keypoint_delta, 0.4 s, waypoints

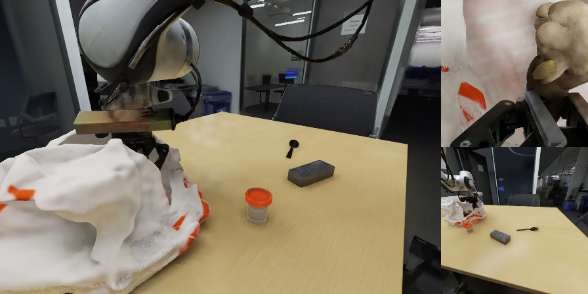R -172 245 404, 0 100 0, -98 0 -21, 27. Camera 281, 0 36 93, 100 -1 0

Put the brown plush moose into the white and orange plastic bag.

R500500500521500504480500495
